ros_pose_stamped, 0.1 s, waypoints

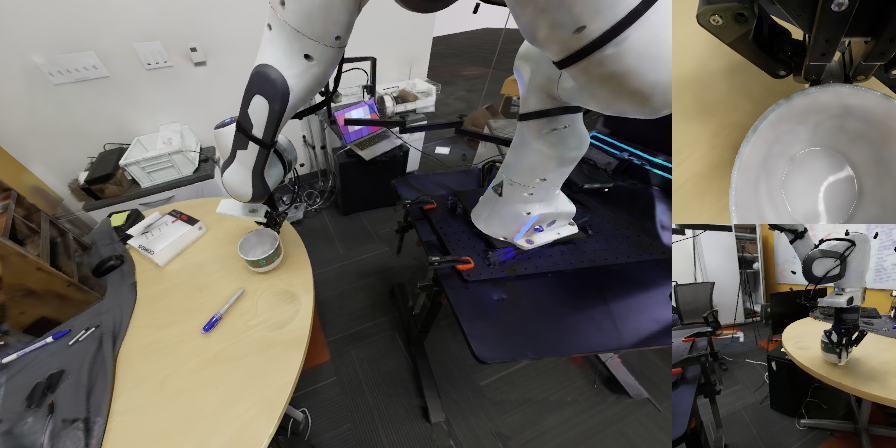R 628 -139 58, 1 0 -100, -93 38 -1, 17. Camera 422 375 558, 1 -71 -70, -99 9 -10
pose: {position: {x: 0.6276, y: -0.1389, z: 0.0577}, orientation: {x: -0.558, y: 0.830, z: -0.003, w: 0.005}}
gripper: {position: 0.0167}

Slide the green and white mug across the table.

pose: {position: {x: 0.5827, y: -0.1348, z: 0.0677}, orientation: {x: -0.457, y: 0.889, z: -0.001, w: 0.000}}
gripper: {position: 0.0007}
